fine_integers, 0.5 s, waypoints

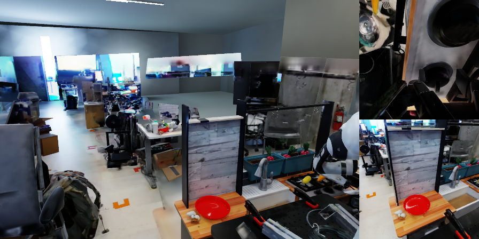R 515 -630 -4, 16 -38 -91, 98 20 9, 47. Camera -240 619 691, 92 -30 -24, -31 -95 0
51520,-63028,-430,17628,21107,-2765,4745

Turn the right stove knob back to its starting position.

51395,-63491,122,9602,26422,-4577,4759
